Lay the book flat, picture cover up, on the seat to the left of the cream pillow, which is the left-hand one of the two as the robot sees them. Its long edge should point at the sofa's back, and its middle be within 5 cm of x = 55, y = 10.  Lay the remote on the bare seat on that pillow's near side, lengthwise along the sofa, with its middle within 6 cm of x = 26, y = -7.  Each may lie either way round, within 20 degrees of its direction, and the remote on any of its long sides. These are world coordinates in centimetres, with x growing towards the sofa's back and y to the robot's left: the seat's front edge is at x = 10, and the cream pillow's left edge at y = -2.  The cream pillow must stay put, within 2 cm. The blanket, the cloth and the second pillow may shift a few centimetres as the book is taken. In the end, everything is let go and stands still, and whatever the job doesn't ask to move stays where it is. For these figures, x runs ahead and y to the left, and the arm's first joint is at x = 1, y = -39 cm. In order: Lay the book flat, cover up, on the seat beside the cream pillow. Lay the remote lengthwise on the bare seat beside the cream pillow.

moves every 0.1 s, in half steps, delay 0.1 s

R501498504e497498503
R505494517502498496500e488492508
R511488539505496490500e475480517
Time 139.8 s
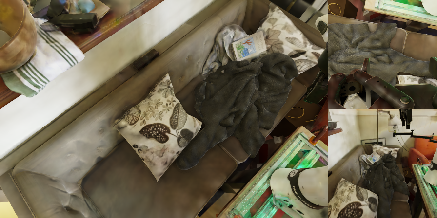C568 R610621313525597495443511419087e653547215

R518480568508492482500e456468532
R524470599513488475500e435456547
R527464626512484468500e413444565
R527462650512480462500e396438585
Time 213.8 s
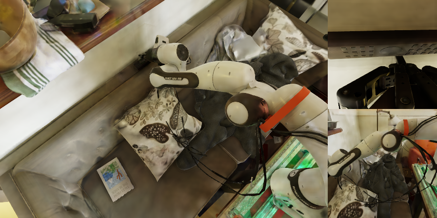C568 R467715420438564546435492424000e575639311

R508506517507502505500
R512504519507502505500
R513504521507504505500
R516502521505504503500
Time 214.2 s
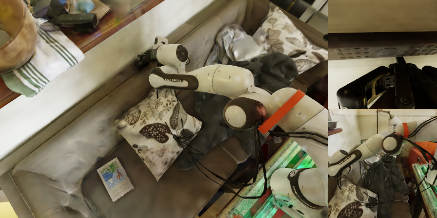C568 R466715420437563546436492424000e574643309

R516502521505504503500
R516502521504504504500
R516502521504504504500
R517502519
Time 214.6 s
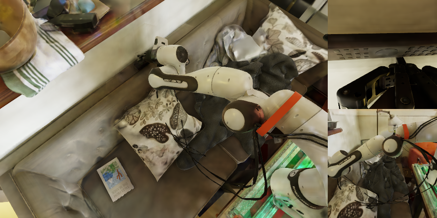C568 R465715420437562546436492424000e574645308

R517500519
R517500519
R517500519
R517500519
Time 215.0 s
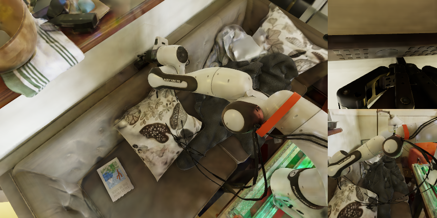C568 R465716420437562547436492424000e574645307

R517500519
R517500519
R517500519
R517500519
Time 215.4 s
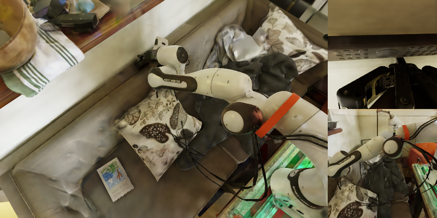C568 R465716420437562547436492424000e573646306

R517500519
R514504509500504500500
R510508499
R510512499
R511514498
R511514498493502495500
R513512496488502489500
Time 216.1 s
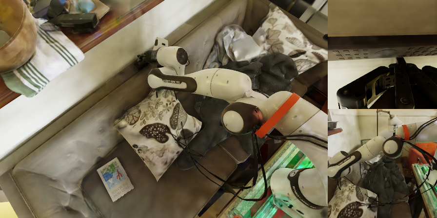C568 R465715420437561548435493424000e573645307

R514512495484502485500
R514510495480502483500
R514510495478502482500
R517510495478502482500
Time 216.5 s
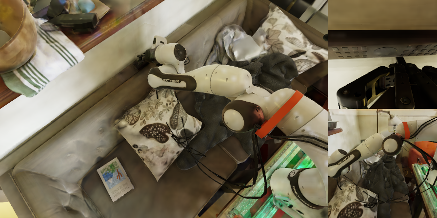C568 R465715419441567544435493424000e573641309

R517508495480502483500
R519506494480504483500
R522504494480504483500
R523502493480504483500
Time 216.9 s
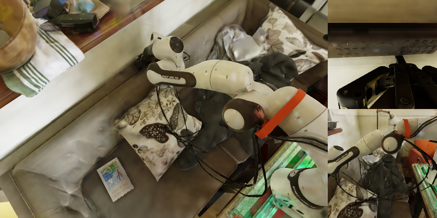C568 R466715418445574539435492425000e573638310

R525500491480502483500
R526500490480502483500
R528500489480502483500
R529500487480504483500
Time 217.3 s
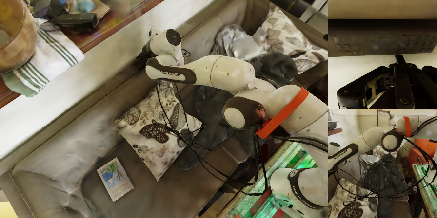C568 R467713417450579534434490425000e573635310

R528504489484504485500
R525508491486504488500
R522512494490502492500
R520512495492502494500
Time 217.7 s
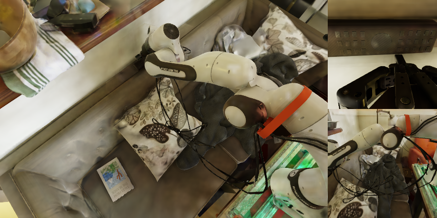C568 R467712416453583531434490426000e572632311

R520514495492502494500
R520514495492502494500
R520514495492502494500
R520514495492502494500
R520514495492502494500
R520514495492502494500
R520514495492502494500
R520514495492502494500
R520514495492502494500
R522512494493502495500
R525508491496502496500
R526506490496504498500
R528504489
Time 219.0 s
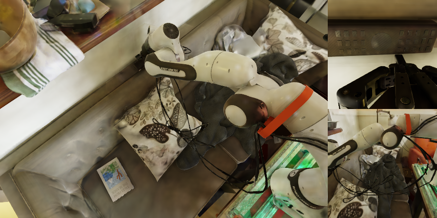C568 R468711416453583531434490426000e572631312

R530506492496504498500
R530506495495502497500
R533510500495502497500
R534512505495504497500
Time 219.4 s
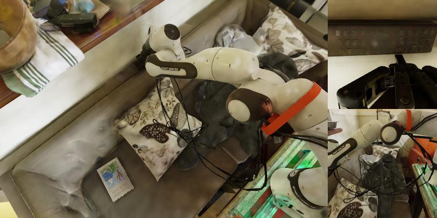C568 R468711416453583531434490426000e573626313

R536512510495504497500
R539514513495504497500
R542514516495504497500
R537504526
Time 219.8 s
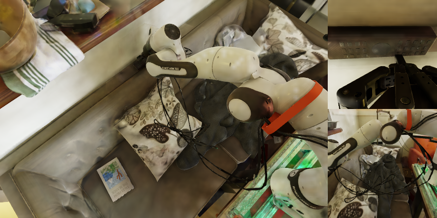C568 R471714415455584529433490426000e573625313

R500500500500500500500
hold
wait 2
R504490510511508498500
R507478520524518497500
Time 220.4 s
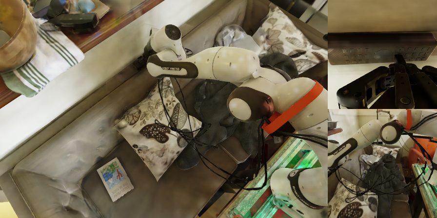C568 R471714415455584529433490426000e573625313

R501478531535520506500
R497476538542518516500
R489478542542510526500
R485480546544506534500
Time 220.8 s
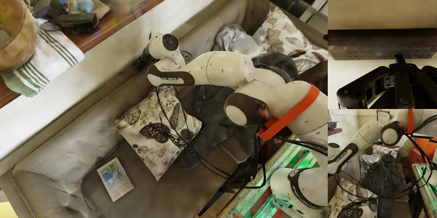C568 R470714417456579543428498431000e571625311

R484488539535504527500
R486498532526502520500
R487504522516502512500
R492510515510502508500
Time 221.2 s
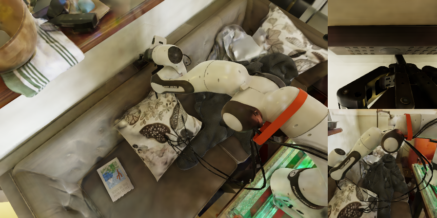C568 R468714420449567554427500432000e571633310

R498512510507502505500
R503516506
R506520500499502499500
R510522496496502496500
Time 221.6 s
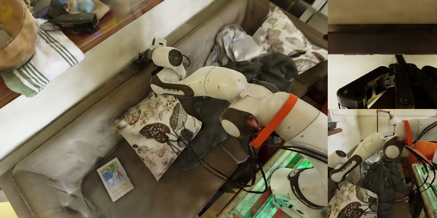C568 R467714422447564556427500432000e572641308

R513524494493502493500
R513524494493502493500
R513524494493502493500
R513524494492502494500
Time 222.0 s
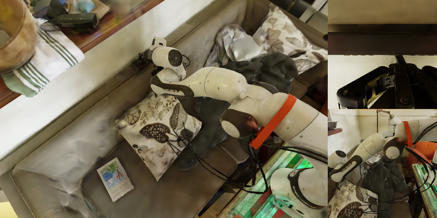C568 R467714422447564557427500432000e572642308

R513524494492502494500
R513524494492502494500
R513524494493502495500
R513524494493502495500
R513524494493502495500
R513524494493502495500
R513524494493502495500
R513524494493502495500
R513524494493502495500
R513524494493502495500
R516522491492502494500
R518522487492502494500
R521520484490502492500
R522520483490500492500
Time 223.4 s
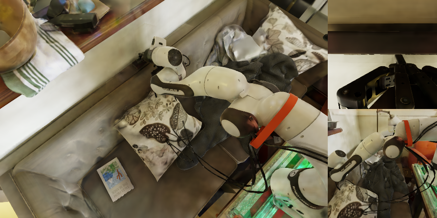C568 R467714422448565556427500432000e572640308

R524520481492500494500
R525520480492500494500
R527518479492502494500
R528518477492502494500
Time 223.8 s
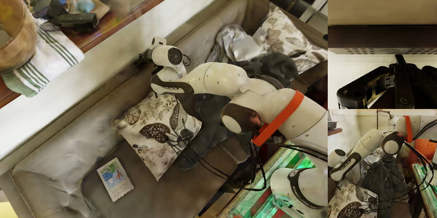C568 R468714420449566555427500432000e571633310

R526520482495502494500
R524520484495500494500
R521520487496500496500
R519520488
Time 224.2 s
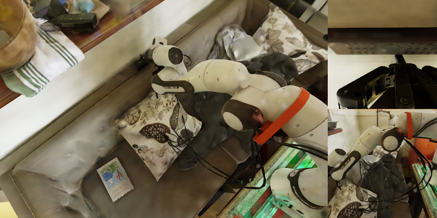C568 R469714419450567554427500432000e571630310

R518520490
R518520490
R518520490
R518520490
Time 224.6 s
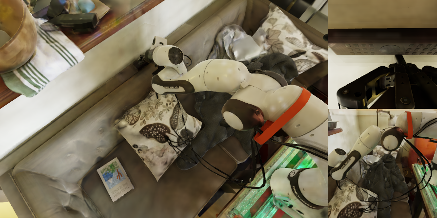C568 R469714419450568554427500432000e570629310

R516520491
R516520491
R516520491
R516520491
R516520491
R516520491
R515506492
R512492495
R510480499499502499500
R505468503
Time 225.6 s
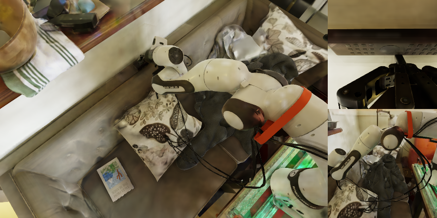C568 R470714419450568554427500432000e570628311

R496464514504502504500
R486462523507502507500
R480468529510500508500
R474472534511500509500
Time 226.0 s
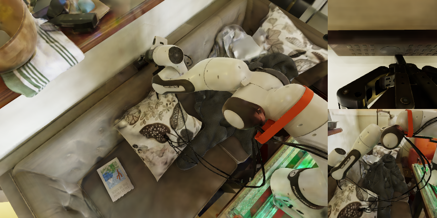C568 R470714419451569553427500432000e570628311

R476480533511500509500
R479488527511500509500
R483492520508500509500
R491496514508500509500
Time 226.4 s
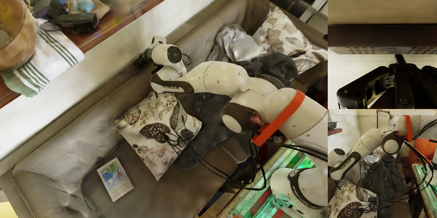C568 R468714421450567554427500432000e571635309

R494500508507500507500
R498504504504500504500
R501506501e506532492
R503510500
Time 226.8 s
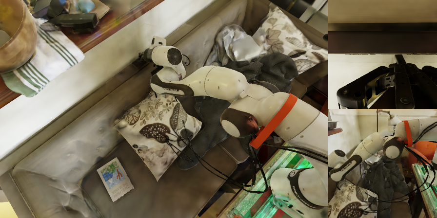C568 R467714422449565556427500432000e572641308

R504514499
R506516497
R507522496
R509526495499500499500
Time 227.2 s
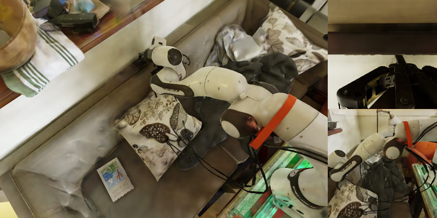C568 R467714422448565556427500432000e573642308

R509532492
R510536491
R512536489
R512536489
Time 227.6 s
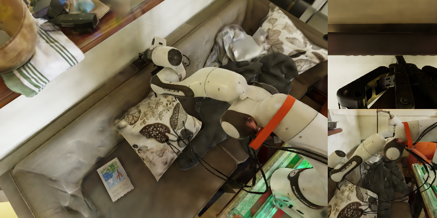C568 R467714422448564556427500432000e573643308

R512536489
R512536489
R512536489
R512536489
R512536489
R512536489
R512536489
R512536489
R512536489
R512536489
R512536489
R515532487495500497500
R518528484493500495500
R519524483492500494500
R522520480490500492500
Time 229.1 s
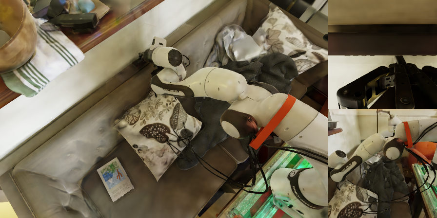C568 R467714422448564557427500432000e572641308

R524520479490500492500
R525518477490500492500
R527518476492500494500
R528516477492500494500
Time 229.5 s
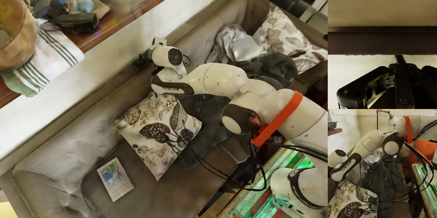C568 R468714420449566555427500432000e571634310

R528516477493500493500
R528514477495500494500
R524502481496502496500
R522492486
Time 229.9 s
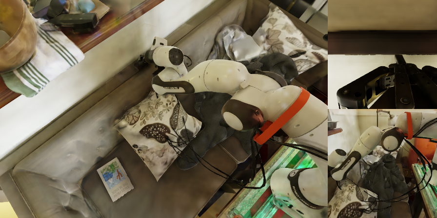C568 R470714419450567554427500432000e571628310

R518482490
R513470494
R509460498
R503448500501500501500
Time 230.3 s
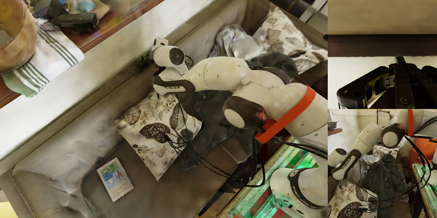C568 R471714418451569553427501432000e570625311

R500448503
R497448505
R494450508504500504500
R492450510505500506500
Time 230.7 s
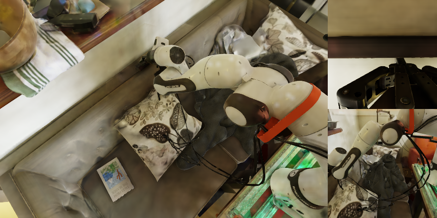C568 R472713417452570552427501432000e570620311

R494454511505500506500
R495466510504502504500
R498482507
R498494504
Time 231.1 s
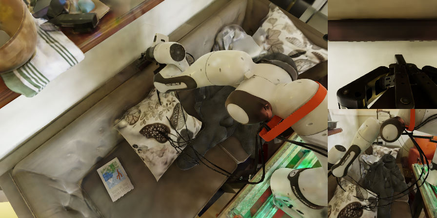C568 R472708418451569553427500432000e570618311

hold
R497504500
R497504500
R497502500
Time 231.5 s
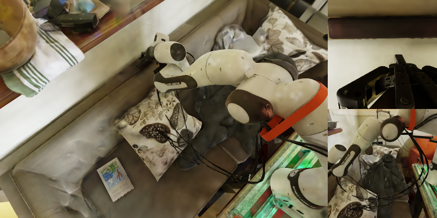C568 R472707418451569554426500432000e570617311

R496502501
R494502500
R494502500
R496502501
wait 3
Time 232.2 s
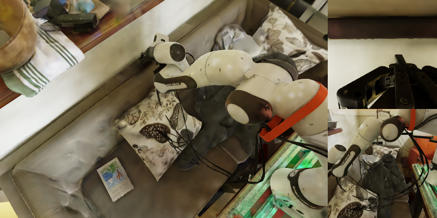C568 R472708418451569554426501432000e570617311

hold
hold
hold
hold
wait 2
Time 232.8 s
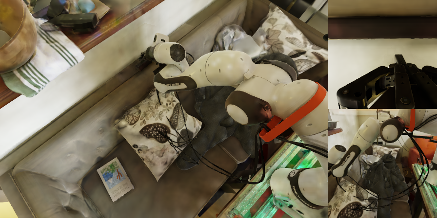C568 R471708418451568554426501432000e570618311

hold
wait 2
R501508507495500497500
R499516517490500492500
R499524520488500489500
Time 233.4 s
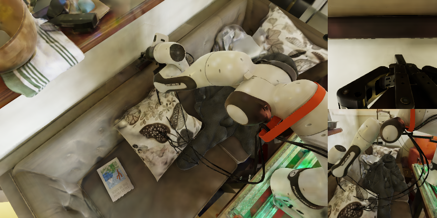C568 R471708418451569554426501432000e570619311

R497526521485498489500
R496528517488498492500
R496528514492496494500
R498526510495496494500
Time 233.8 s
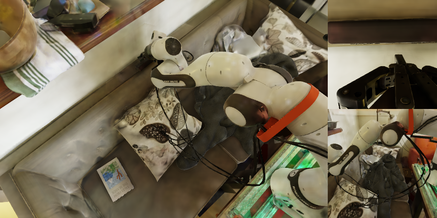C568 R471711420456575550426500433000e571624311

R498524507496496496500
R498520504495496497500
R499516501495496497500
R504512499492496494500
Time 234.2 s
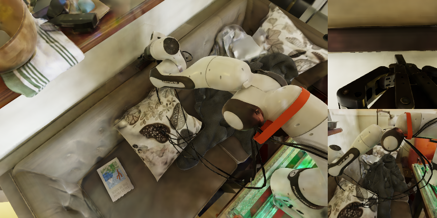C568 R471715421457577548426500433000e571631311

R507510496490496492500
R510506493489496491500
R512504492488496489500
R512506489488496489500
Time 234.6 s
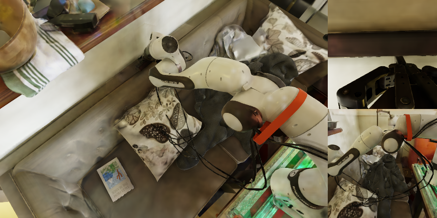C568 R472717420460580545425501433000e571633310

R513504488486496488500
R514506485485496489500
R515506484485496489500
R514506482486496491500
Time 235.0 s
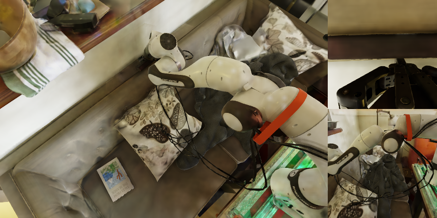C568 R473717420463582543425501434000e571632310

R514506482488496492500
R511502485492496494500
R509500486492496494500
R506494492495496497500
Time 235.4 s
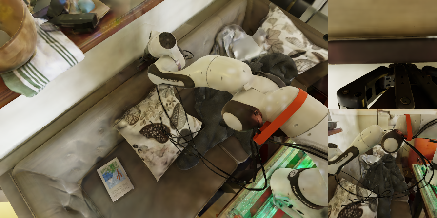C568 R473718419464584541425501434000e571632310

R500490497499494501500
R497478500501494504500
R494468503505496506500
R499460499507496507500
R505454493508496509500
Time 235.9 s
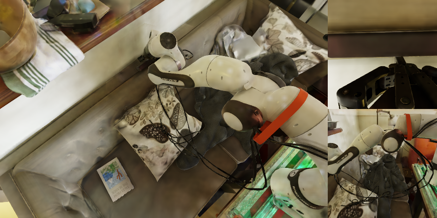C568 R472715421461581544425501433000e571630311

R511450488507496507500
R518448484507496507500
R519462483
R520476480
